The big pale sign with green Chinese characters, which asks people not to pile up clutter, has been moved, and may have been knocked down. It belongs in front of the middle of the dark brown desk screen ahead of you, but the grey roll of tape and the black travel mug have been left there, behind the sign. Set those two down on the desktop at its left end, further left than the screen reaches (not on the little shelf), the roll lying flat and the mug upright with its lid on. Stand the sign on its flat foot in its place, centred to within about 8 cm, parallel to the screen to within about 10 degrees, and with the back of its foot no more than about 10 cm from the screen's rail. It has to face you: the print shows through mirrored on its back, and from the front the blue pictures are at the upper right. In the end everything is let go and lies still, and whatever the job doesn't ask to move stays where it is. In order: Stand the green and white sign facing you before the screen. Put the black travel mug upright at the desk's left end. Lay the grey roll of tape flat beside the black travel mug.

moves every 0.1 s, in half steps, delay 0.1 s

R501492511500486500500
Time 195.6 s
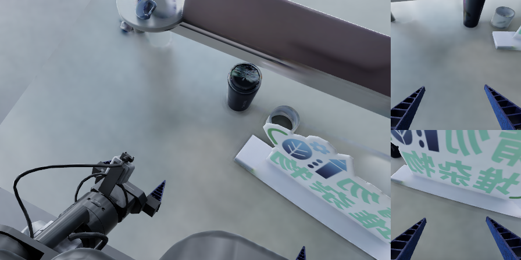C569 R572693251525559577596498471104e537629138 L472692299545558568584499445104e409631197

R499486522499470503500
R505478531498462501491
R506476532497462499491
R505472531495462498489
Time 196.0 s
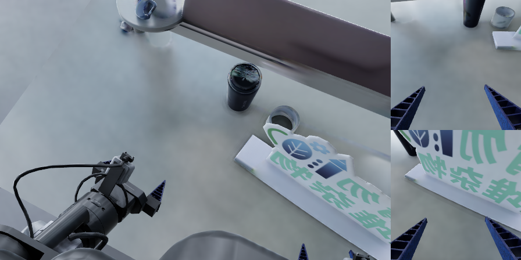C569 R571690256507560580600501491099e558626138 L472692299545558568584499445104e409631197

R505470531492462497494
R505464531489464496491
R504460531489464494494
R502454532488464492490
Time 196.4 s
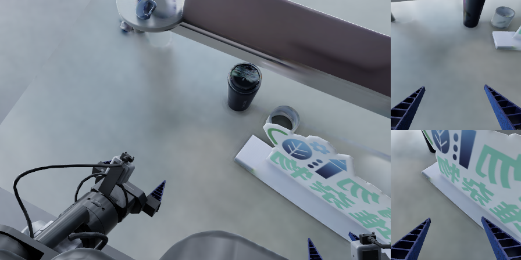C569 R571683261486565575598501518087e587615148 L472692299545558568584499445104e409631197

R504452531485466491493
R503448530483468488489
R504446527483468486492
R505440526483468488489
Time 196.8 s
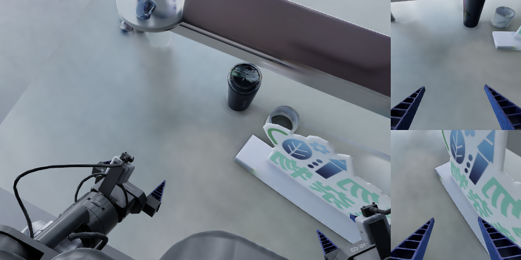C569 R570673267473574561591500541075e605600165 L472692299545558568584499445104e409631197

R513436527483468486492
R520438528483470486488
R523438531483472486492
R533446538483474486491
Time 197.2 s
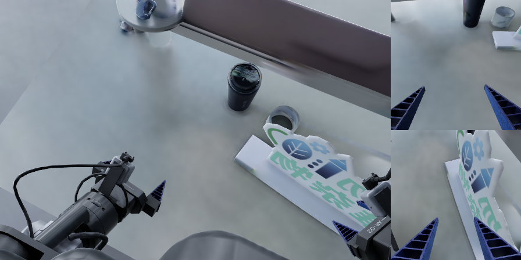C569 R572661271468585542579499561061e611594181 L472692299545558568584499445104e409631197

R540454543483474486494
R541470541481480487500
R536480534484488490500
R530488526488490492500
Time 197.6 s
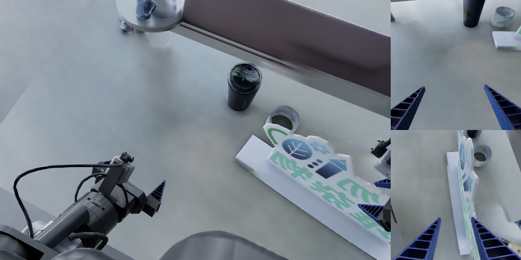C569 R580653278471592525568502574054e612597200 L472692299545558568584499445104e409631197

R521494517491494495500
R515496513493496494500
R516498510493494494500
R514498511494494496500e497480526
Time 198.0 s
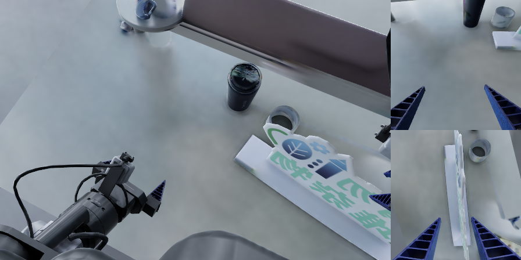C569 R584652282474595518564503577054e610597209 L472692299545558568584499445104e409631197

R513498509494496496500e498476519
R514498507496498495500
R511498506496498495500
R510500507494496496500
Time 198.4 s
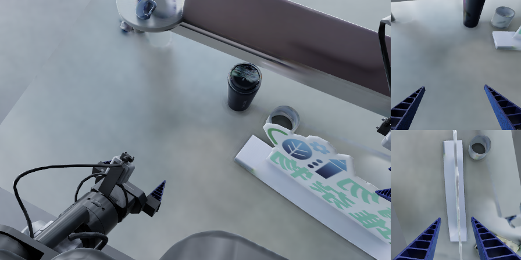C569 R587651283476596514562504579054e610594213 L472692299545558568584499445104e409631197

R508500507495496498500
R506500504e499482507
Re502482499
R506500499
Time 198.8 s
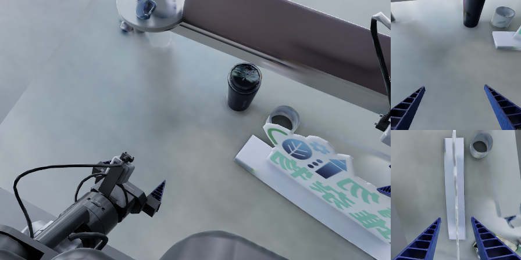C569 R587651284476597510560506580054e609592216 L472692299545558568584499445104e409631197

hold
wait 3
R496518502
R491538504
R486554502
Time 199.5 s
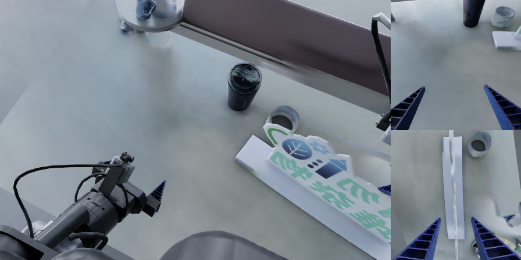C569 R588653285477597511560505579054e609592216 L472692299545558568584499445104e409631197

R483558501
R483558501
R484558503
R484554503
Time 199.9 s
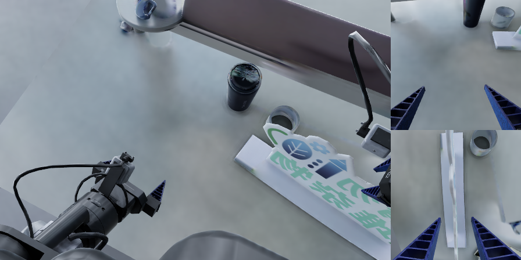C569 R585664286477597511560505580054e608597216 L472692299545558568584499445104e409631197

R486552502
R489540501
R493528499
R496514500500500500460
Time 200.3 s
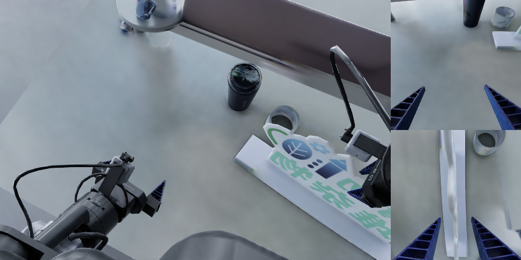C569 R583673287477597511560505580054e607602217 L472692299545558568584499445104e409631197

R497506499500500500460
R497502499500500500461
R497502499500500500479
R500502500500500500495
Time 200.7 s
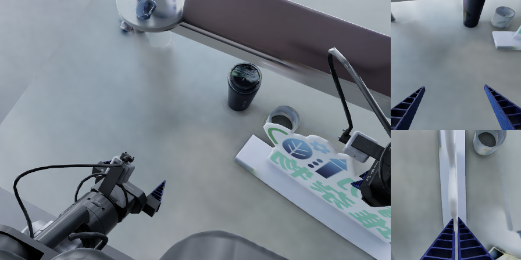C569 R583674287477597511560505580006e607602217 L472692299545558568584499445104e409631197

R500502500500500500495
R500502500500500500495
R500486500
R500472500
R500450500
R501434506
R502452508
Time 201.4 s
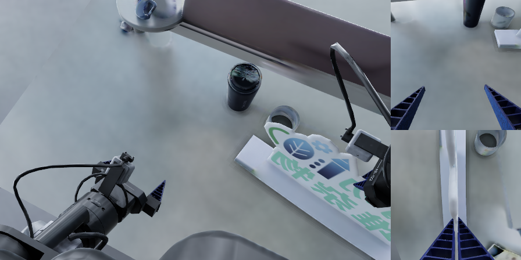C569 R582669286477597509560507580006e607600217 L472692299545558568584499445104e409631197

R501478506
R501492502
R501492502
R501492502
R502494504
R502494504
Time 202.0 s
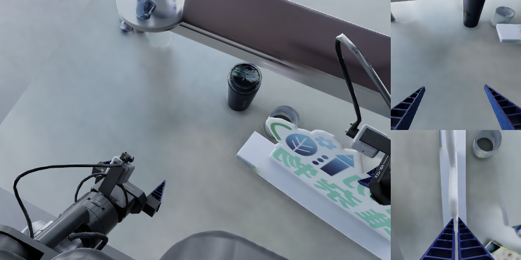C569 R582665286477597510560506580006e608598218 L472692299545558568584499445104e409631197

R501496502
hold
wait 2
R495486489499514503495
R491474480499528507495
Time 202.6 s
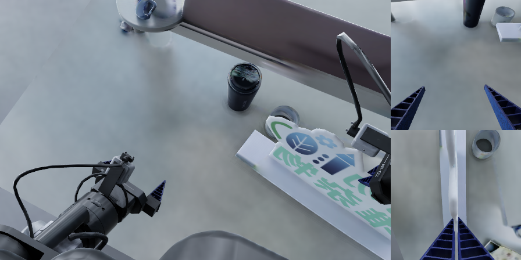C569 R582664286477597511562506578006e608598217 L472692299545558568584499445104e409631197

R488472479499534507495
R489476481499536507495
R489480485500534504495
R492484488501536502495
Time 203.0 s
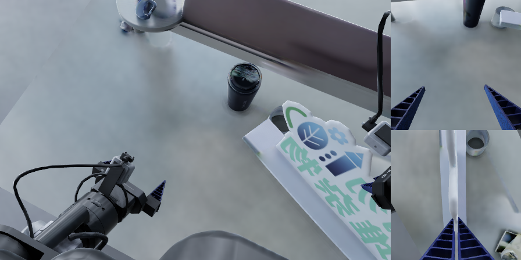C569 R581658282476596516580510560006e610595212 L472692299545558568584499445104e409631197

R492490493501536502495
R495494494500534500495
R495496494500536500495
R493496494500536500495
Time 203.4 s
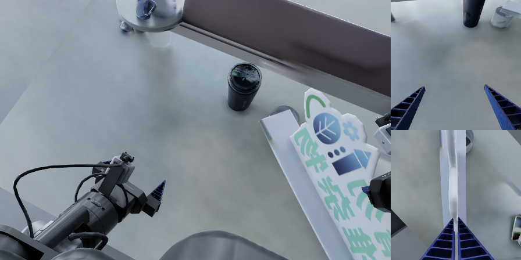C569 R580656281480596522593511536006e611593208 L472692299545558568584499445104e409631197

R494500496500536500495
R497502497500534500495
R497504495497534499495
R495506494497536499495
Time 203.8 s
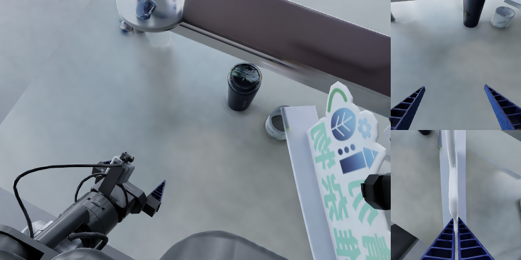C569 R579655280487596526599511509006e611591206 L472692299545558568584499445104e409631197

R496508495497536499495
R494512496496534500495e496516511
R494514496495534498495e496520515
R491514495496536500495
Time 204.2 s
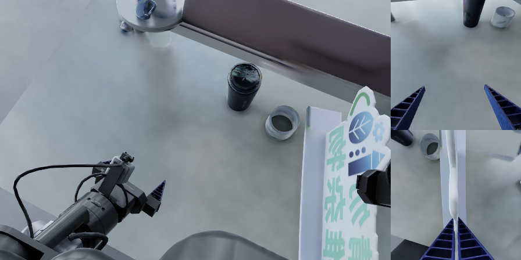C569 R579657279496596526598510481006e611592208 L472692299545558568584499445104e409631197

R494516496497536499495
R494520496497534499495
R493520499497534497495
R493520499497534497495
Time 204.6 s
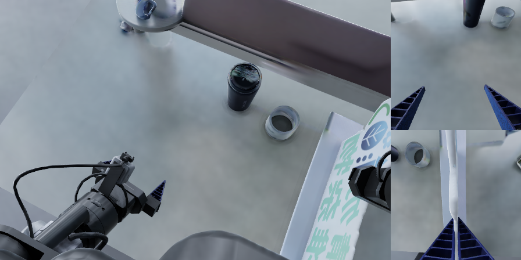C569 R579660279504597524588508454006e610595211 L472692299545558568584499445104e409631197

R494518501497530499495
R496516502499526498495
R499514503499524498495
R499514503499522498495
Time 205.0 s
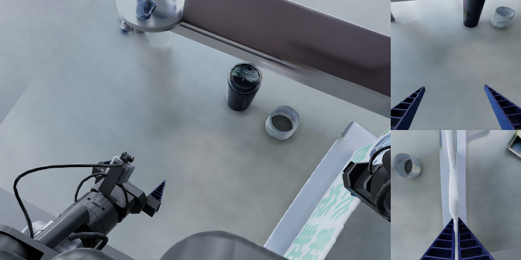C569 R578663279510597522576506435006e609597214 L472692299545558568584499445104e409631197

R500514504501520497495e496494515
R498512505501518497495e497490512
R499508503501510497495
R500504500
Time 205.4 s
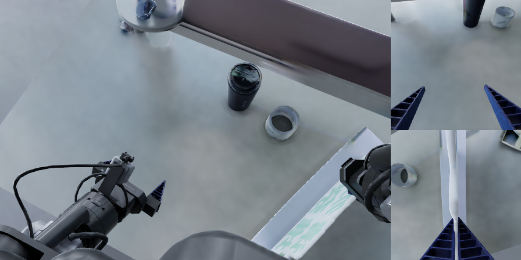C569 R578665280515597520566506425006e608597217 L472692299545558568584499445104e409631197

hold
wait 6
L505502502e500504504
L519504507498502496500e497514517
L538508515498508492500e494528534
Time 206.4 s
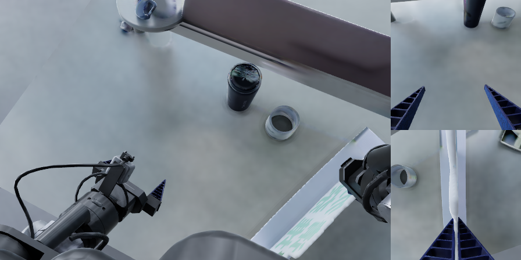C569 R578665280515597521566506425006e608597217 L472692299545558568584499445104e408632198

L553510524498510492500e493540552
L565510532498512492500e492548570
L579508538498514490500e496552586
L584506547498514492500e500554599
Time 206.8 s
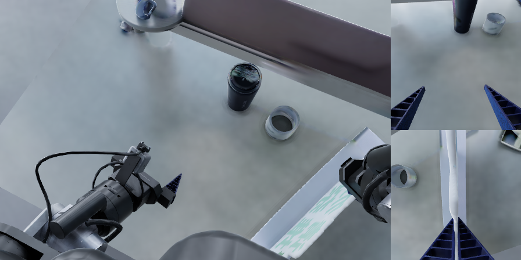C569 R578665280515597521566506425006e608597217 L484694305553556564579493440104e407640210

L586502553502516495500e505548612
L583496561503516497500e511542618
L578490568504514498500e518532624
L575480576505510502500e525522625
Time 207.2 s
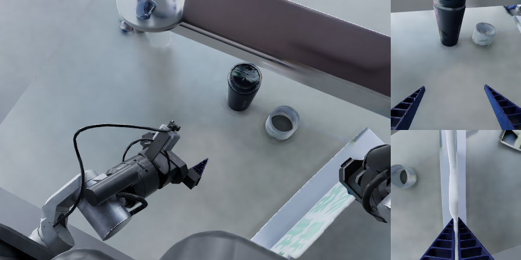C569 R578665280515597520566506425006e608597217 L500694316562553558573490432104e409648232

L567476577506508504500e528510622
L559468581510506502500e528500613
L547466578509502505500e529492601
L539464570509500505500e528486589
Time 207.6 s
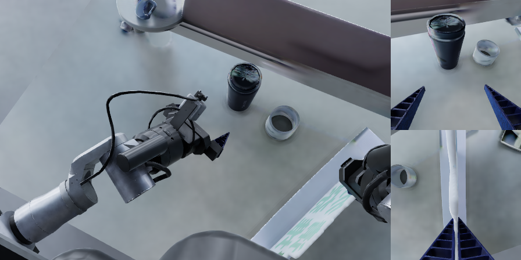C569 R578665280515597520566506425006e608597217 L513689332563552558570494429104e414650255

L532462560508500503500e524484571
L521472545506500504500e517486552
L513482527e510490531
L505494511e503496512
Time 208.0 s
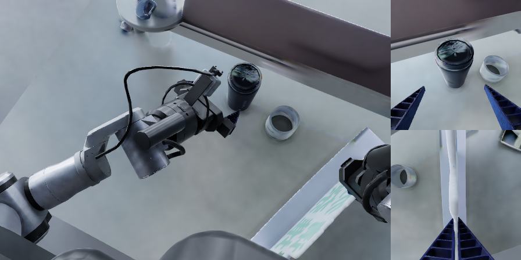C569 R578665280515597520566506425006e608597217 L519682343562550560570499429104e418648268

hold
hold
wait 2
L515512513
L531524525503500501500
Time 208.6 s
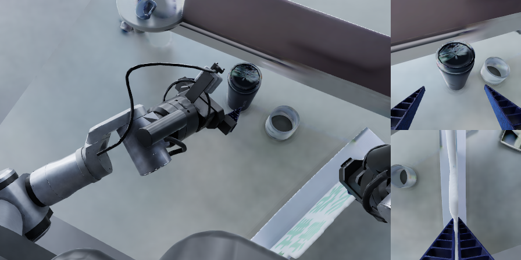C569 R578665280515597520566506425006e608597217 L519682344562550560570499429104e420648270

L544532533
L545534536
L543532540
L541532541
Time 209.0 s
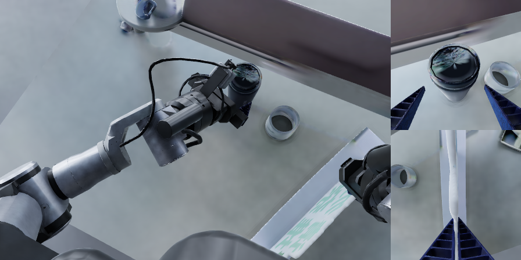C569 R578665280515597520566506425006e608597217 L527689351562550561570500429104e428649274

L524520524
L513512514
L517510512
L512508508500502500460
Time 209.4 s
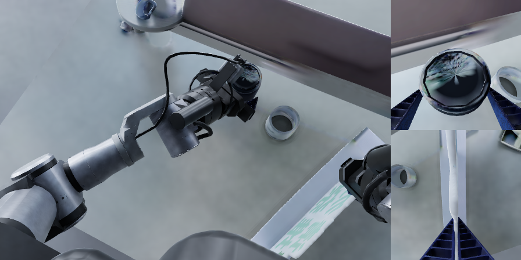C569 R578665280515597520566506425006e608597217 L532693356561550561570500429104e435648277

L505502502500502500460
L500500500500500500460
L500500500500500500460
L500498500500500500460
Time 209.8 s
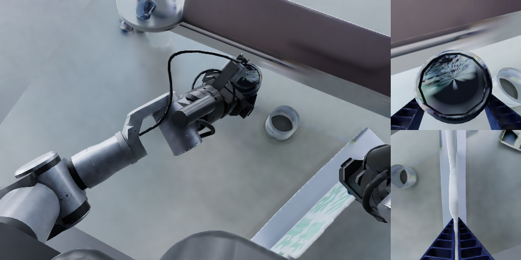C569 R578665280515597520566506425006e608597217 L533693357562550560570500428082e436648278

L500498500500500500460
L500484500
L501470502
L503448503
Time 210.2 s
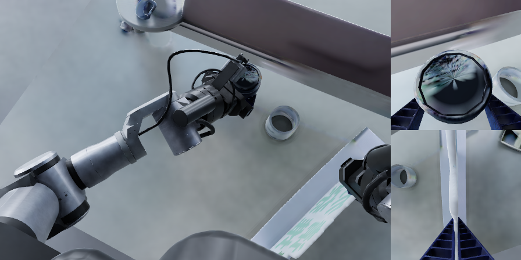C569 R578665280515597520566506425006e608597217 L533693356561551560570500429082e436648278

L505432502
L506450504
L506476504
L501494502
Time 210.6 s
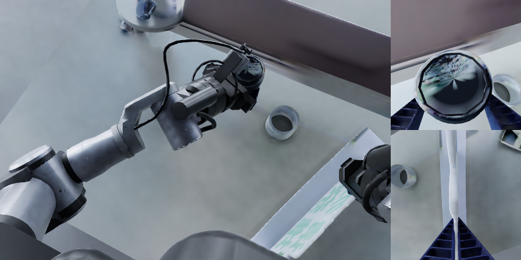C569 R578665280515597520566506425006e608597217 L533684356562551560570500428082e434646280

L501494502
L501494502
L501494502
L501494502
L501496502
hold
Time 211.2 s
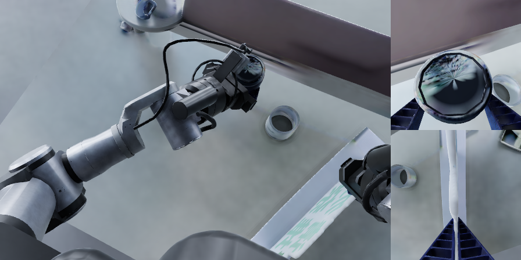C569 R578665280515597520566506425006e608597217 L533684356562551560570500428082e434646280

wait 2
L475500507502492499490
L449502515502484499490
L433508513498478501490
L434508510497478499490
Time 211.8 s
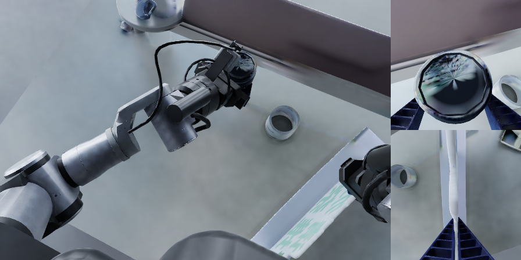C569 R578665280515597520566506425006e608597217 L526683359557550565575501434082e432647277

L435504512499480498490
L432506514500478500490
L432506514498478501490
L434506510498478501490
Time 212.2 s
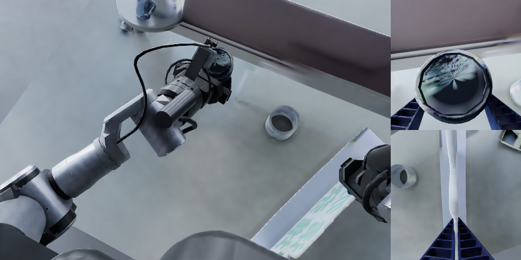C569 R578665280515597520566506425006e608597217 L513684362546550573585500447082e428650271

L433502511500478500490
L434504509499478498490
L431504512498478501490
L431504512498478501490
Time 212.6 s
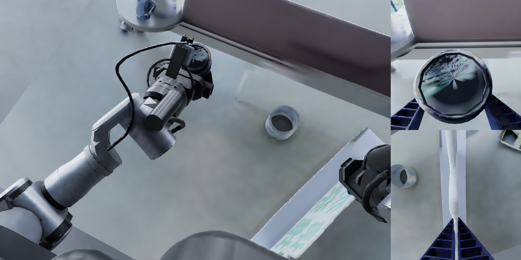C569 R578665280515597520566506425006e608597217 L499684365534550580592500461082e426652266

L433500511500476500490
L432504510500476500490
L432504510500478500490
L430504510498478501490
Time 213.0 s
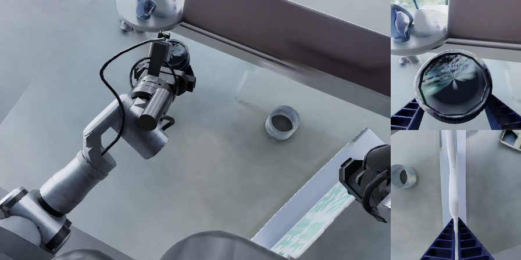C569 R578665280515597520566506425006e608597217 L485684368520550584597500477082e425653263

L432504510498476501490
L432502510500476500490
L432504510500476500490
L428506511498476501490
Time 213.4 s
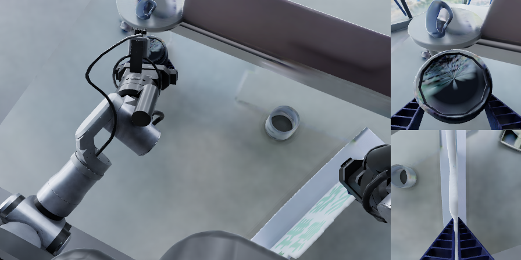C569 R578665280515597520566506425006e608597217 L471684371506550587600499493082e425654261

L430506510498476501490
L429506513498476501490
L432506514498476501490
L432502516500476500490
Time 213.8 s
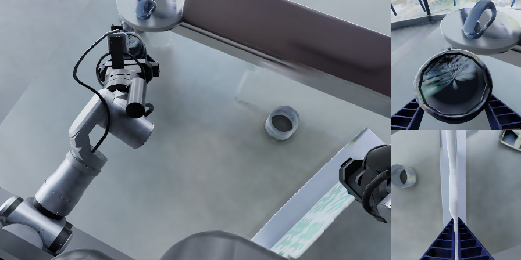C569 R578665280515597520566506425006e608597217 L456684374491550586599499511082e426654260

L435502517500476500490
L433504518498476501490
L433502518498476501490e500492524
L431502518501474502490e501490526
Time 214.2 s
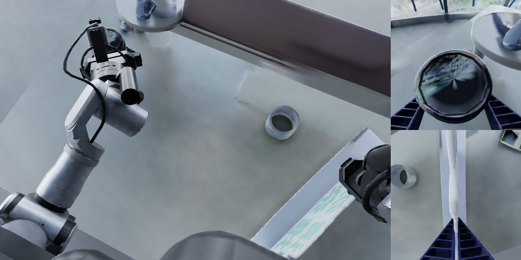C569 R578665280515597520566506425006e608597217 L443684377477551583596499528082e427653263

L430502521501474502490
L434504519498476501490
L433512518499476503490
L437520516501476502490
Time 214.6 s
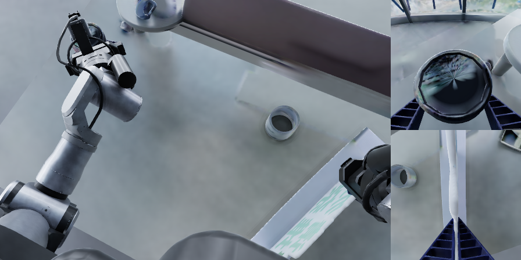C569 R578665280515597520566506425006e608597217 L429685381462550578590499544082e428652268

L462536509498486501490
L486542504
L497534499
L501522497
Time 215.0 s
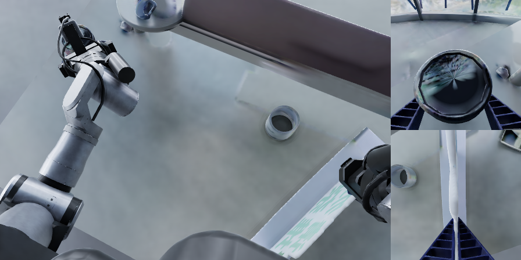C569 R578665280515597520566506425006e608597217 L422691383455550574585499552082e430651271

L502510499501502502522
L502504499500502500522
L501504497498500501519
L497508495
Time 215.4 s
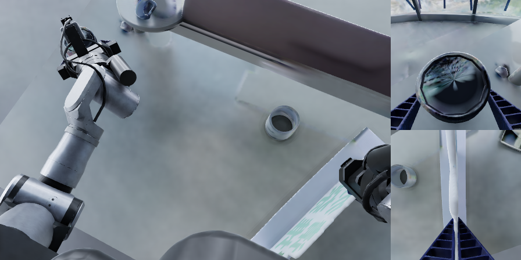C569 R578665280515597520566506425006e608597217 L423692384456550575586498551100e430651271

L497508495
L500506496
L500506496
L510478480
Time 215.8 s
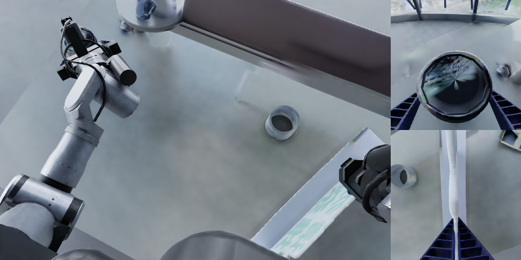C569 R578665280515597520566506425006e608597217 L423692384456550574586499552102e430651270

L522450461
L533432456
L531430453
L532432454
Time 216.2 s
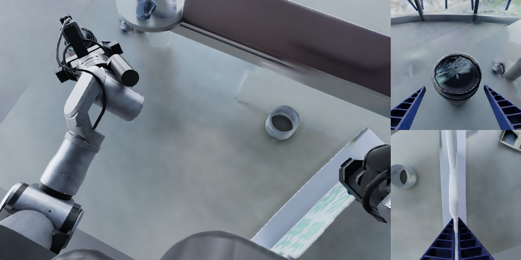C569 R578665280515597520566506425006e608597217 L426682376455550574585500552102e430652267

L530436455e490500493
L519462474e488498499
L506486495
hold
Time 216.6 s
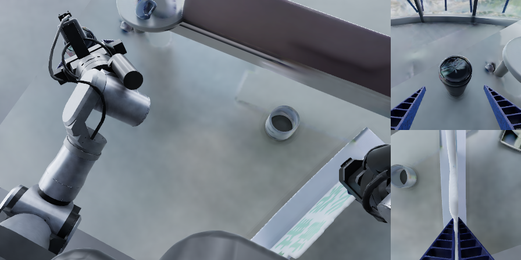C569 R578665280515597520566506425006e608597217 L431672370456550574586499552102e429653265

hold
L507506501498504501500e499500498
L529514506494514501500e501500502
L560524512490526502500e501498506
L591534515486538504500e503496512
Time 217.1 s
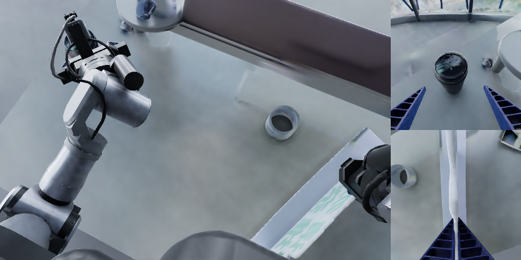C569 R578665280515597520566506425006e608597217 L435674370460552576589501546102e429653266

L619542515482550504500e505494515
L639546511480560505500e507494519
L656548499482566504500e507492521
L668550482484572503500e506492522
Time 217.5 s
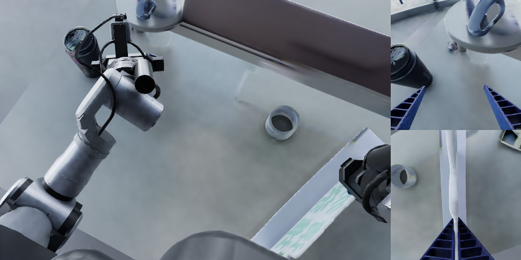C569 R578665280515597520566506425006e608597217 L461684372489562578599508507102e430652269

L672548467486576502500e506490523
L669542451487576501500e509490524
L663536438490574498500e510488526
L654528429493572494500e509488524
